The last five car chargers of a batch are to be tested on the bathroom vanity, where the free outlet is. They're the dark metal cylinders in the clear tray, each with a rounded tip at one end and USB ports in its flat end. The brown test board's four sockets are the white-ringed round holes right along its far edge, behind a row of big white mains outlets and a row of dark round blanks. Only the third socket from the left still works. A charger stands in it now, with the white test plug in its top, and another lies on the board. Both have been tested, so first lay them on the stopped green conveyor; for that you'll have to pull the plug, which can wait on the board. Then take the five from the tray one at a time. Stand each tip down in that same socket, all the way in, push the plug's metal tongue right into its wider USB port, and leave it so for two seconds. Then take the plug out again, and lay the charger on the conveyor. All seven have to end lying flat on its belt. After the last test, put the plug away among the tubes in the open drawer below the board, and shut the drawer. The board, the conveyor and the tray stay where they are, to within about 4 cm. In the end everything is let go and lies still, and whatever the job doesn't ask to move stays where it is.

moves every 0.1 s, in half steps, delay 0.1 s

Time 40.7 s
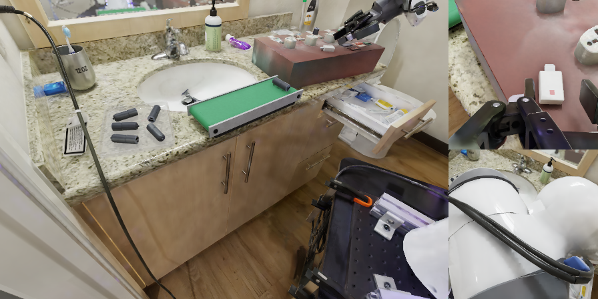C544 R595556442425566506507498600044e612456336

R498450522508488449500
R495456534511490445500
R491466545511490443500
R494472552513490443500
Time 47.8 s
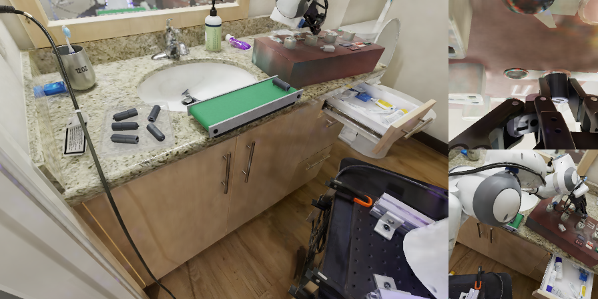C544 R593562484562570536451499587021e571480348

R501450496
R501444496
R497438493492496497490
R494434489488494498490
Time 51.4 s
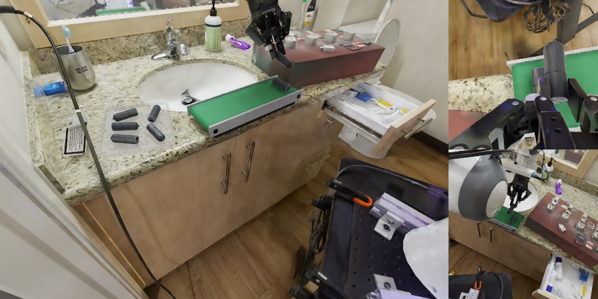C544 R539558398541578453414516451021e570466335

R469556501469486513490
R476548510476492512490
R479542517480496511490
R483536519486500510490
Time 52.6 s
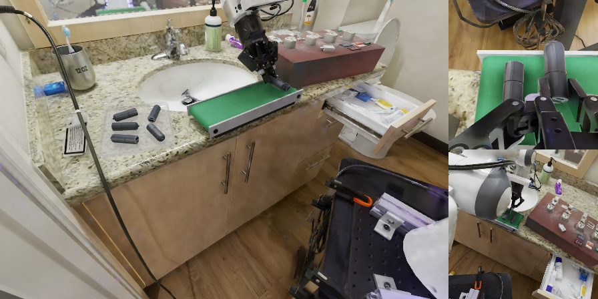C544 R537571394545570445420505440021e565476341

R483526528498504512490
R481524527498506512490
R483522528498506512490
R483520528498506510490
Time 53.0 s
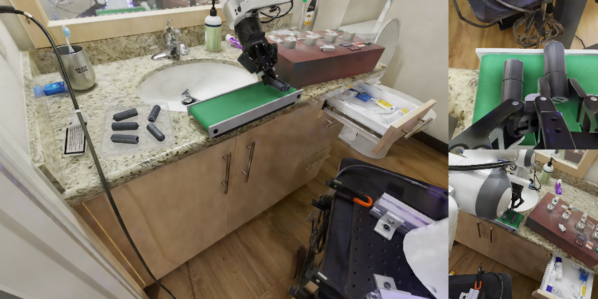C544 R537572394545570445420504440021e565477342

R483520528498506510490
R486518526498504510490
R486512522501502506490
R489502516
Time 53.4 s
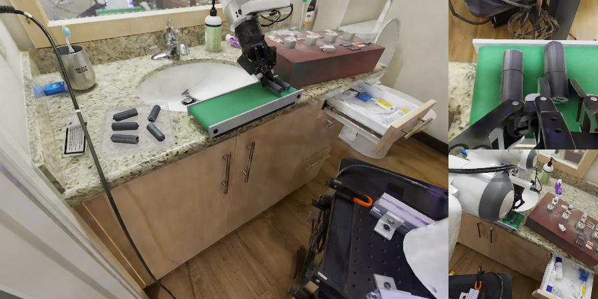C544 R536575395542571443419501441021e565479343

R490494511
R491492503
R496494499
R501496496
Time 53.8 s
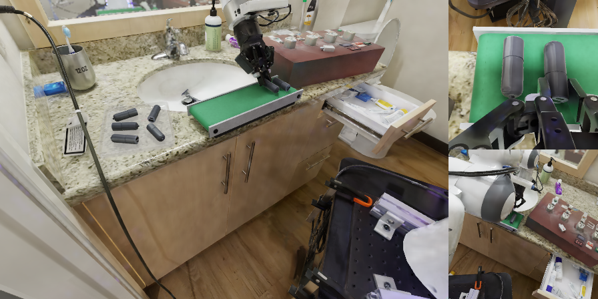C544 R534575397540572444419500441021e565481344

R505498495
R505498495
R505498495
R505498495
R505498495
R505498495
R505498495
R507498497
R507496497
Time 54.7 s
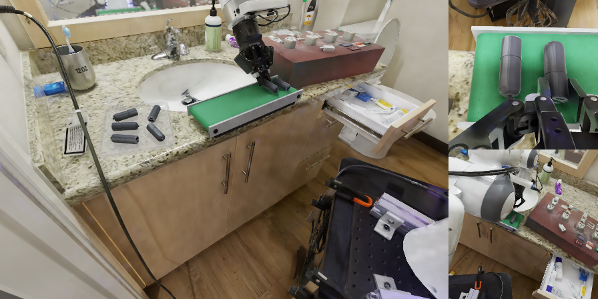C544 R534575397541572444419500441021e565481344

R504496499
R502496498
R502496498
R502496498
R502496498500500500514
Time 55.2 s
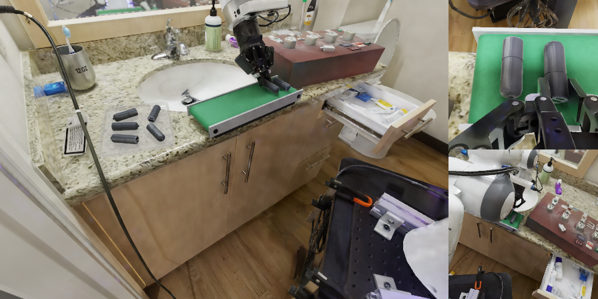C544 R534576397541572444419500441021e565481344

R500496498500500500511
R500496498500500500511
hold
hold
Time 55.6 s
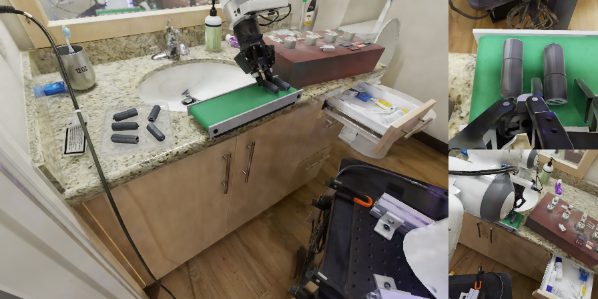C544 R534575397541572444419500441032e565480344

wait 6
R492484513
R484468524
R469458527505494505500
R459456530509488509500
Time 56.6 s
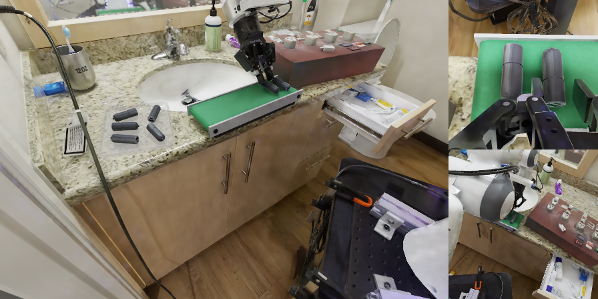C544 R534572397541572444419500441032e565480344

R446466520516478517500
R440472508521468522500
R435482502526460527518
R437490492528456529518
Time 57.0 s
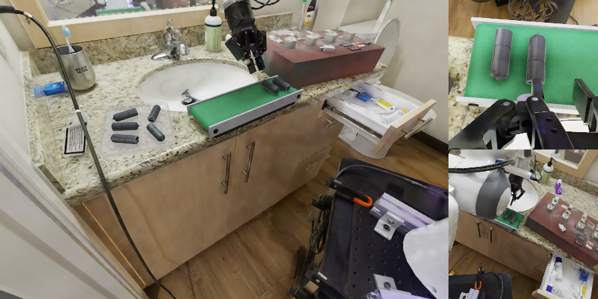C544 R526567400540579453424500435033e564476341

R440496482525456530516
R445500479523456532507
R447502479523456534500
R449504480521456534500
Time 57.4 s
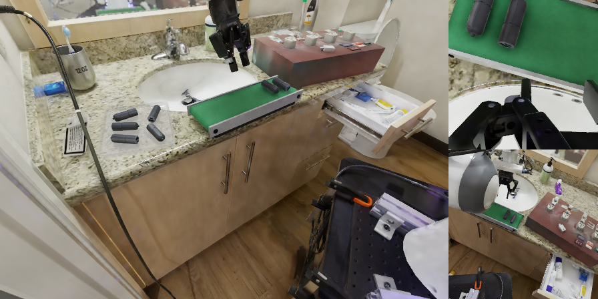C544 R514566398535589472439499421050e565466332

R449504480521454536500
R447504479521454536500
R445504479518454537500
R443504479518456537500
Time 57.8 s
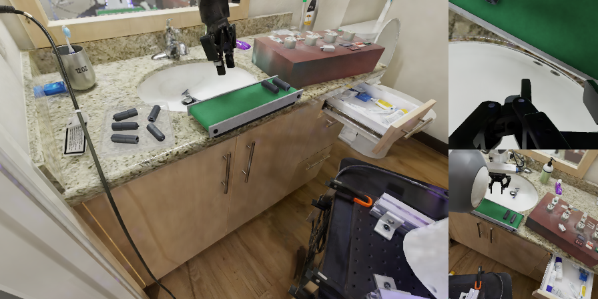C544 R504567394523596487456498410050e569458325

R441504478514456539500
R439504478512456540500
R437504478509456542500
R436502480507458544500
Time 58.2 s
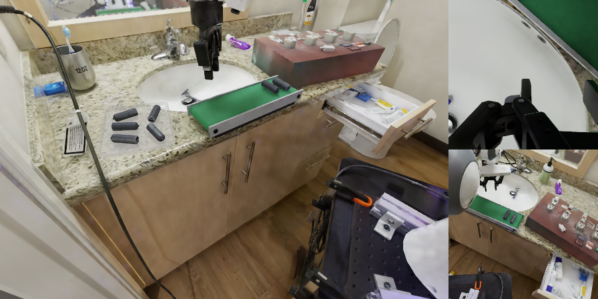C544 R494568390508600497476499403050e572453320

R436502482505458543500
R436502484503458543500
R434502483501458543500
R434502485499460544500
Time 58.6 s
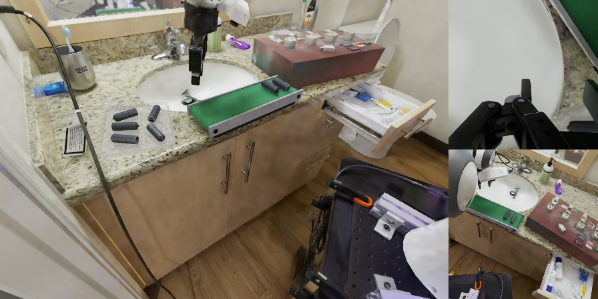C544 R484570386488599498497498400050e574452318

R431502487499460544500
R429504490499460544500
R426510492497460544500
R422514495495460544500
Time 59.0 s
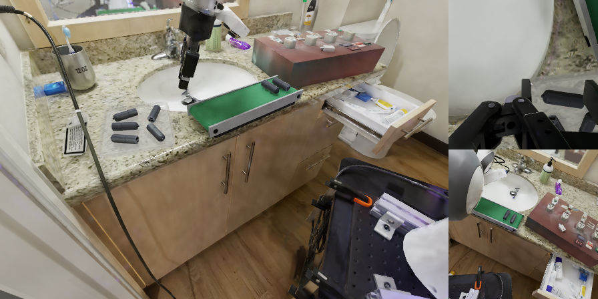C544 R475570380470595491517497402050e576452321

R419518497491460545500
R417516501489462545500
R431508515492474535500
R432508517491476533500
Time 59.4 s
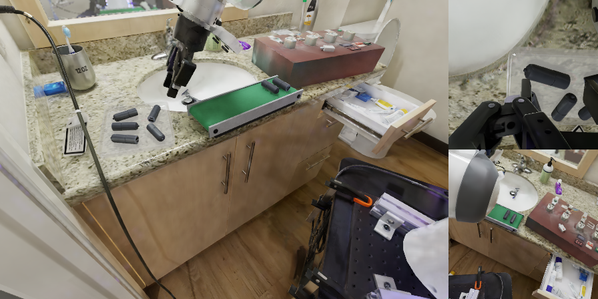C544 R468573375457588479537496407050e576456327

R435504516491476533500
R436502510489476533500
R449498516490482527500
R454498519490484523500
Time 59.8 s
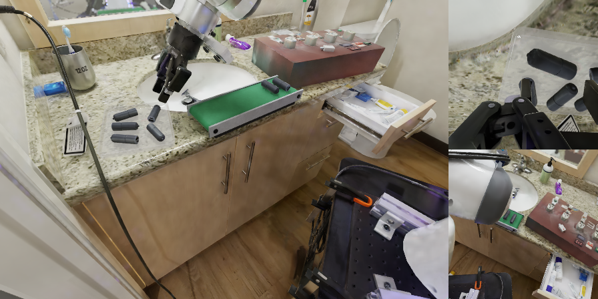C544 R461576373451582471548497412050e576461334

R458496520490486523500
R459496518492488523500
R461496516492488523500
R463498516493488521500
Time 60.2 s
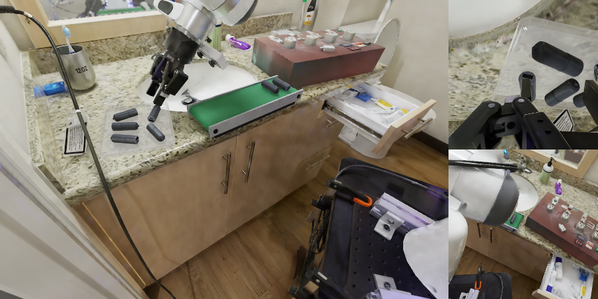C544 R458577372448578465554497416050e576465338

R465496519491488521500
R466494521493490519500
R472492524493494517500
R478490525495498515500
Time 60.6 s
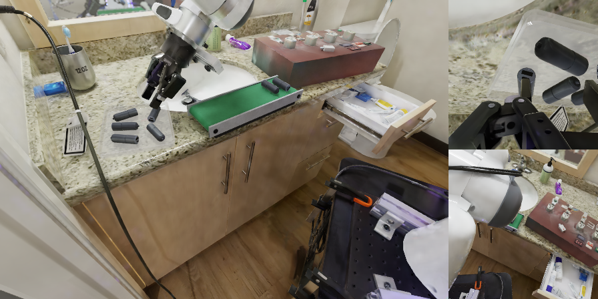C544 R456579371447575460558498419050e575469341

R482488525496498514500
R484486526496500512500
R484484526498500512500
R484484526498500512500
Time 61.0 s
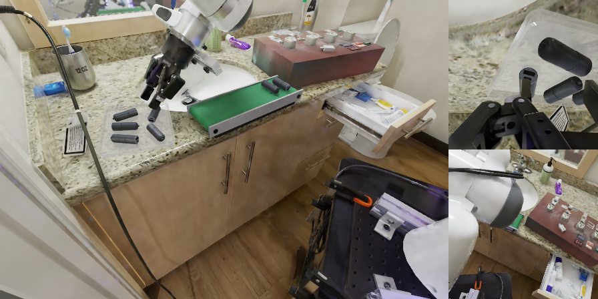C544 R455579371446574459559498419050e575470343

R487488520498500510500
R492494515497500506500
R495500507
R496502501
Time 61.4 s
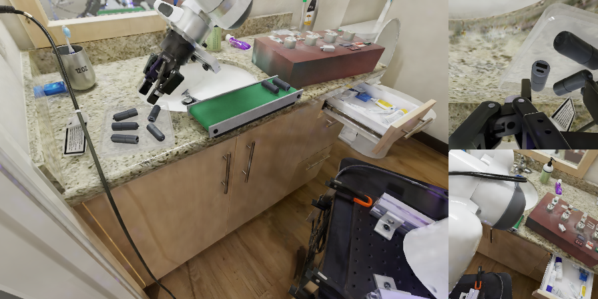C544 R453577374443571458559500419050e576471344

R496500497
R499500496
hold
hold
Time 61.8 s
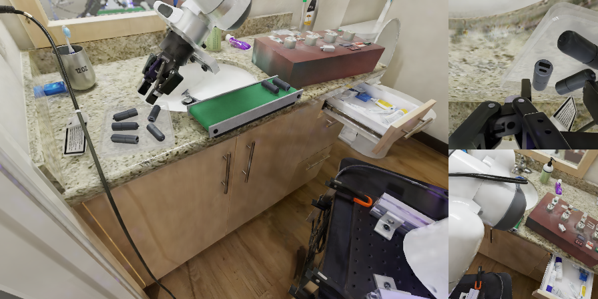C544 R452577374443570458559499419050e576472345

hold
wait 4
R487512494502500498478
R473522492502500498478
R471524491502500498481
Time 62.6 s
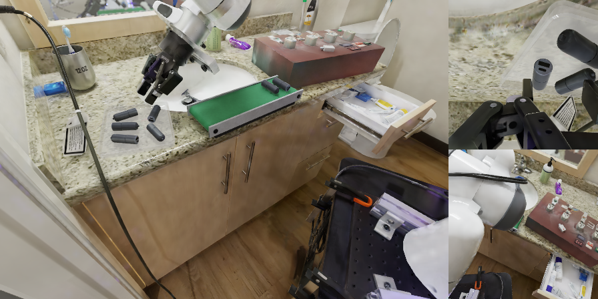C544 R452577373443570457560499420043e575473345

R466530495502502500490
R468534499
R469534503
R474530508
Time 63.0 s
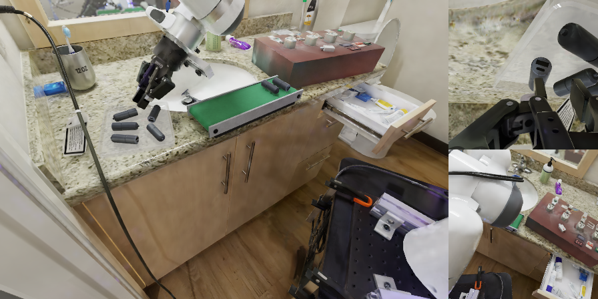C544 R449580370444570456561499421028e573474345

R478526509
R478524509
R478524509
R479526507
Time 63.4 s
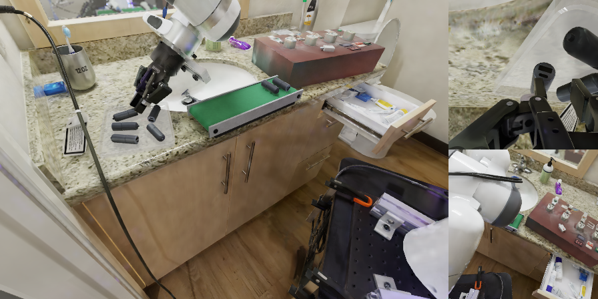C544 R447582369444570456561499421028e571476345

R479530505
R481526507
R484522510
R488516512
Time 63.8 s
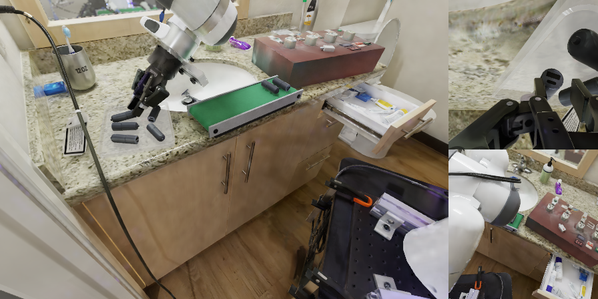C544 R445584368443570456561499421028e570477345

R490514515
R492512515
R492514513
R492512509
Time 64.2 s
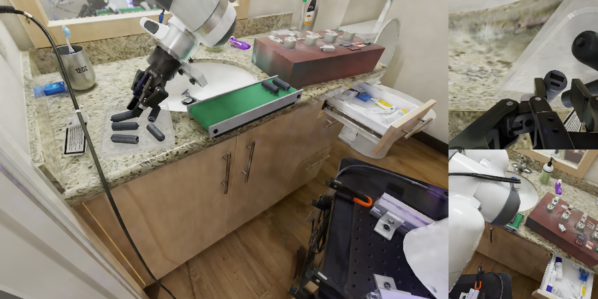C544 R445584369443570457560500420028e570478346

R495510505
R497506504
hold
hold
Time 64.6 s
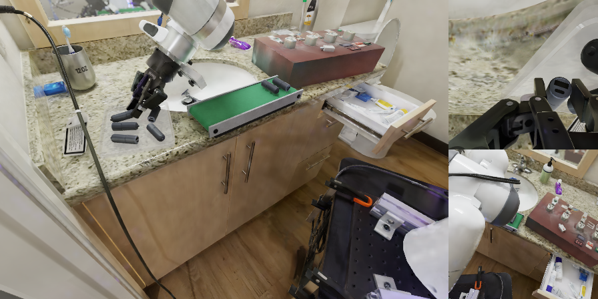C544 R444586369443570458559500419028e569479346

hold
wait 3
R499498494500504500500
R496498489500508498500
R496498487500506500472
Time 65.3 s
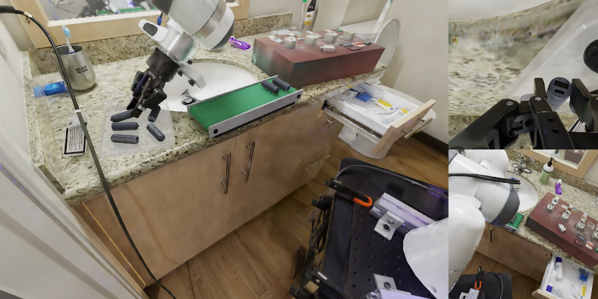C544 R443586370442571459558500419028e569479346

R500498486498504500472
R504496486498502500474
R506496491498502500478
R506496491498502500478
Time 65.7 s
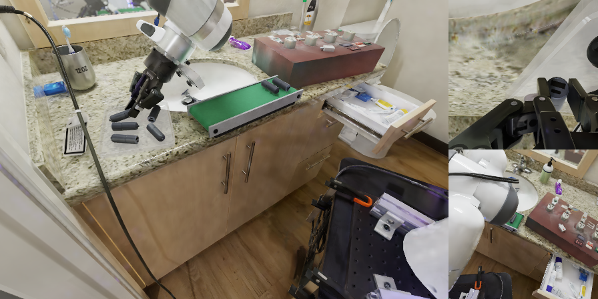C544 R442586370442571460557500418022e568479346

R506496491498502500478
R506496491
R506496491
R508496491
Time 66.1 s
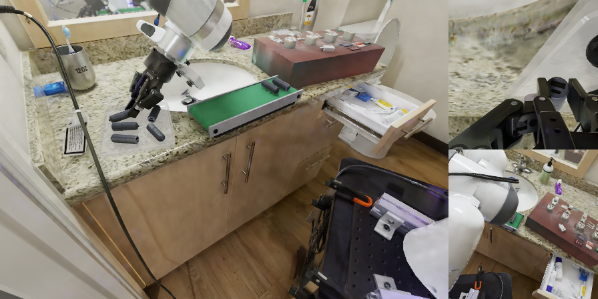C544 R442586369442571460556500417022e568479346

R507496495
R506476499
R506456503498502502490
R513430510488510502490
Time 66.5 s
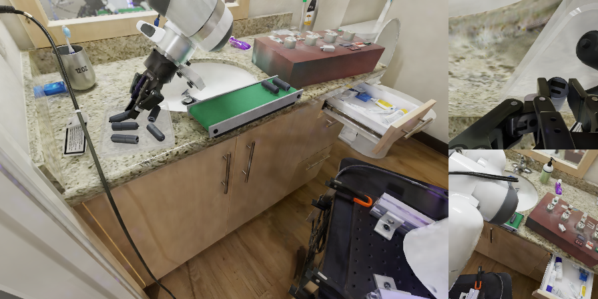C544 R443585368442571460556499417022e569478345

R522414516478518500490
R533406520468524499490
R539404521462526498490
R545406523460528500490
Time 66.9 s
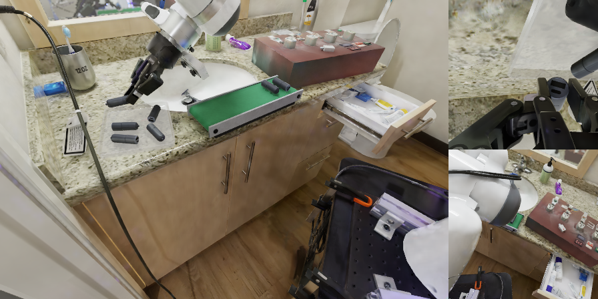C544 R445575371437567460547491412022e573473344

R549410524460528500490
R554416527460528500490
R558420530458528499490
R561424534458528499490
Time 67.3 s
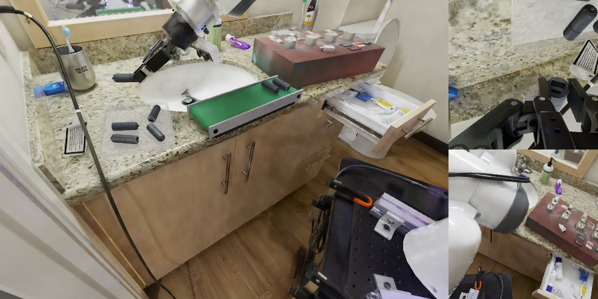C544 R451563376430559459531474409022e581467342

R563428537460526500490
R565430539459526502490
R565430539459528502490
R564432541459528502490
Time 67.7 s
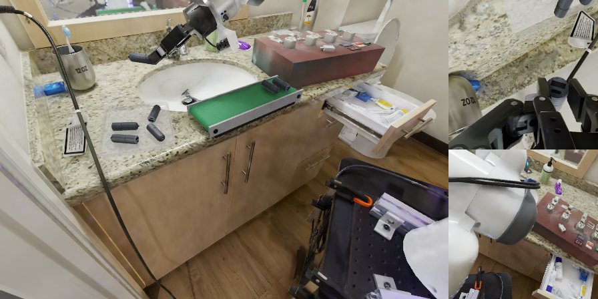C544 R461555383424551460516455412022e588462341

R566434541459528502490
R566436541459526502490
R568438543461526502490
R568440545461526502490
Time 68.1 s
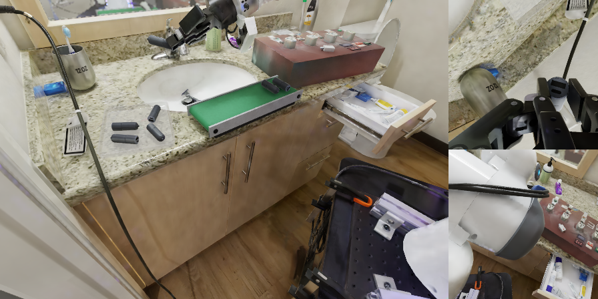C544 R471549390418544464501438421022e594459338

R570442546461528502490
R571442548461528502490
R571444548461528502490
R571444548461528502490
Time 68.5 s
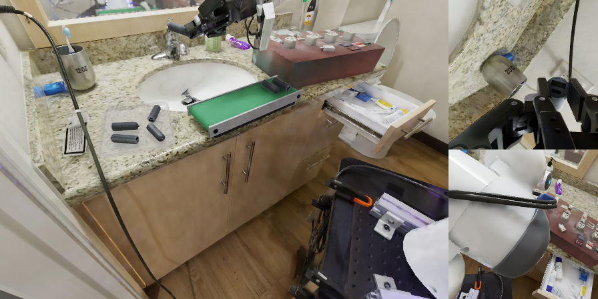C544 R481543399412538471488424436022e599456336

R571446548461528504490
R571448548461526504490
R571448550461526504490
R571450550461526504490
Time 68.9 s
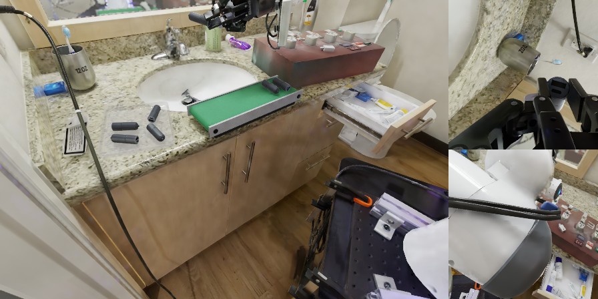C544 R492539407408534480478414455022e603453333

R571450550461528504490
R571452550461528504490
R571452550461528504490
R571452550461526504490
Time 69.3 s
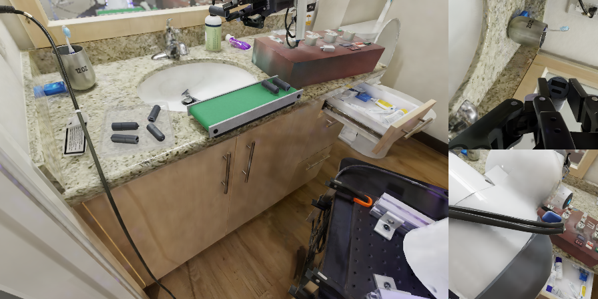C544 R504536416406531490472407477022e605451330

R569454550461526506490
R569456550463526506490
R569458552463528506490
R569460552463528506490
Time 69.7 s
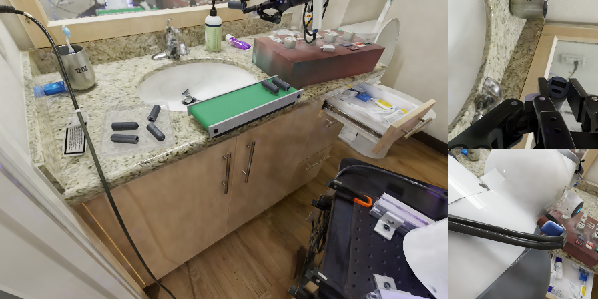C544 R515533424405530500470405500022e607450328

R569460552461528504490
R569462552461526504490
R568464556461528504490
R567468560463528504490
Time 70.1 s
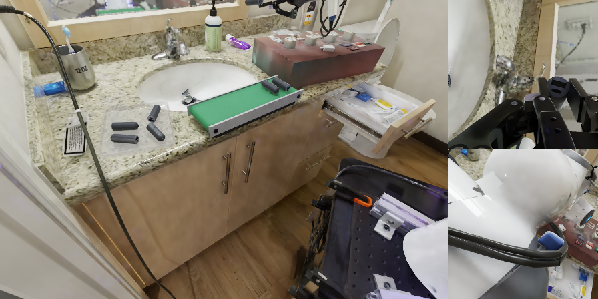C544 R527531432405531509472407524022e609449326

R567470563463530504490
R568472568463530504490
R565474571463530502490
R567476574463530502490
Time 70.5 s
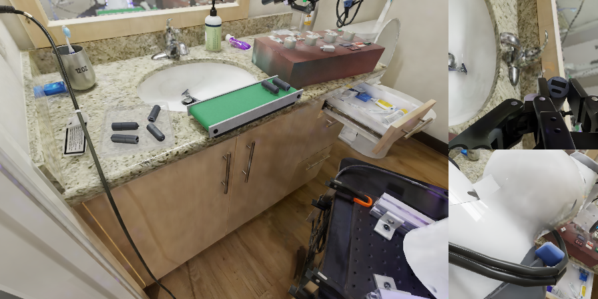C544 R538530440408534519478414546022e610448324

R567478572463530502490
R567484572464528500490
R568488570462528500490
R567492572462528500490
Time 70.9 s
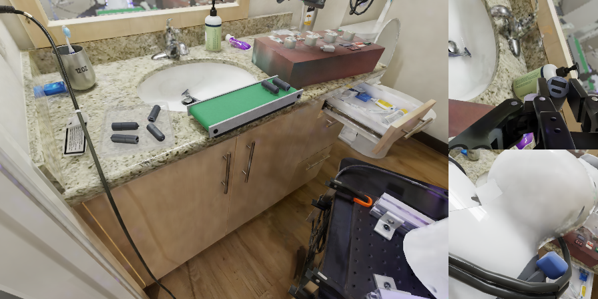C544 R550528448412538528489424564022e611448324

R565498573462528500490
R565504575462526500490
R562510579462526500490
R562516583462526500490
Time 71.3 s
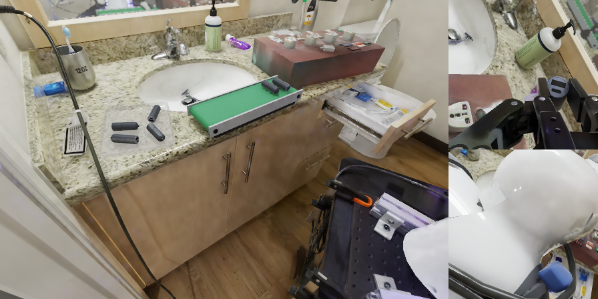C544 R562528456417544535501438579022e612449325

R559522585462528500490
R559526585462528500490
R559530585460528500490
R558536582460528500490
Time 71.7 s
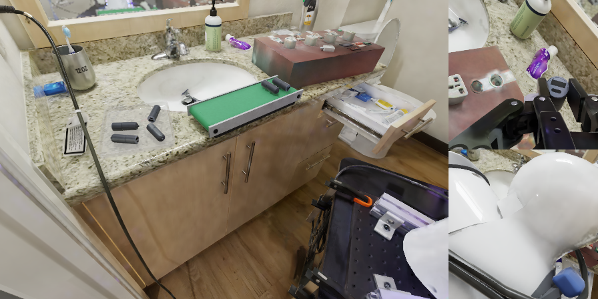C544 R573530464424552539514455588022e614451329

R558542582460528500490
R554552580462528500490
R550560577462528500490
R541568571462528500490
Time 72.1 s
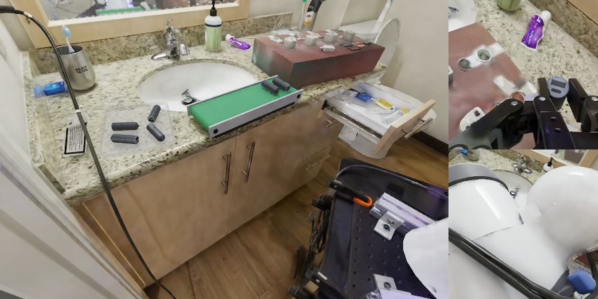C544 R584534472430559540530473592022e615455334

R532568564466524499490
R523564556470520497490
R511548546480512499490
R508542540484510497490
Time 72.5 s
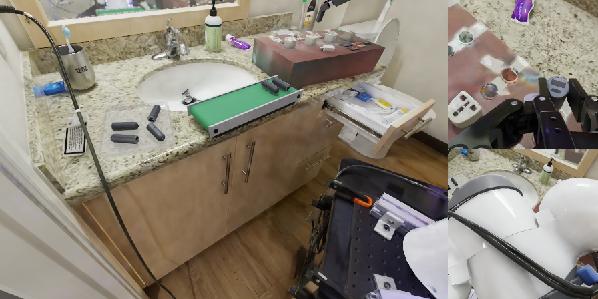C544 R590542477435565539542488590022e615460340

R506538535486508498490
R507536532486508498490
R505536531486506496490
R503536529486504496490
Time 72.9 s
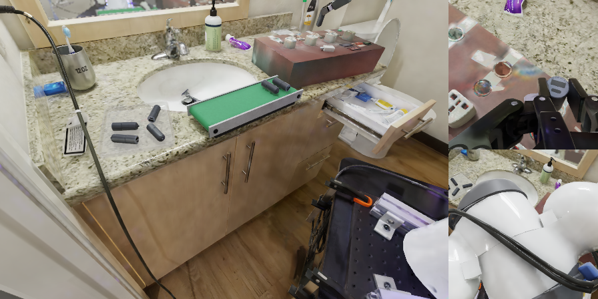C544 R592546479437567538547494588022e615463343

R501532529488502496490
R502532527490502496490
R502532527490502498490
R500530522490502496490
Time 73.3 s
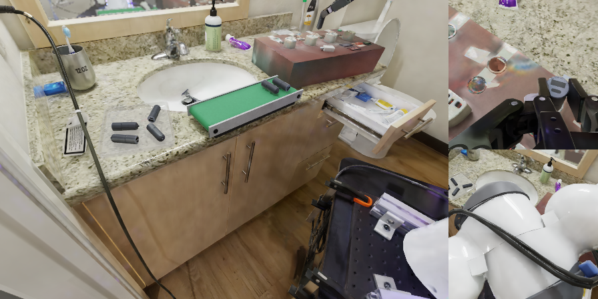C544 R593548481438569538550498586022e615465344

R498526522492500497490
R495522519494498497490
R493520517494498497490
R493520517494496497490
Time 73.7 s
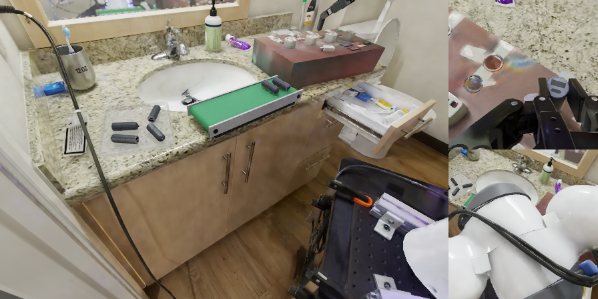C544 R594549481439570538552499585022e615466346

R493518517496496497490
R493514515
R496506514
R499498508
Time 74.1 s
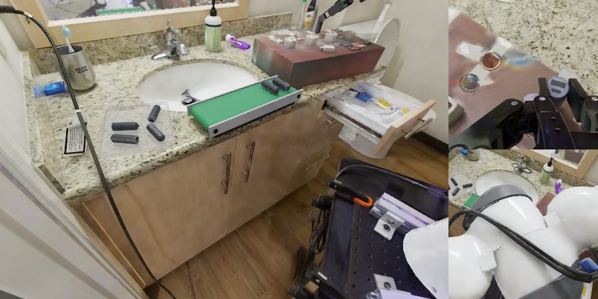C544 R593552483440571536552500586022e615468347

R502492502
R502490498
R501492496
R499496496
